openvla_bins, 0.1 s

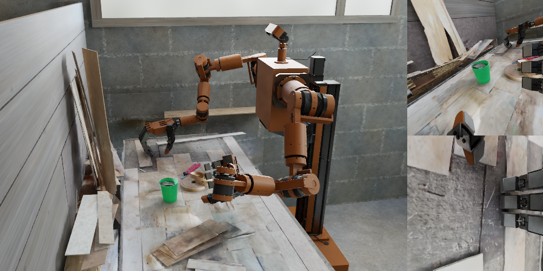R -232 90 2169, 27 94 21, 76 -7 -64, 63, tips -132 -47 136, -162 -117 128, -139 -144 120, -117 -172 114. L 6 214 1575, -93 36 2, -21 -59 78, 121, tips -132 37 143, -216 178 107, -192 209 105, -161 232 94. Camera 851, 0 -94 -34

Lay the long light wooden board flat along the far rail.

128 128 128 128 128 128 139 128 128 128 128 128 128 128 128 128 128 128 128 128 128 128 128 128 128 255 128 128 128 128 128 128 128 128 128 128 128 128
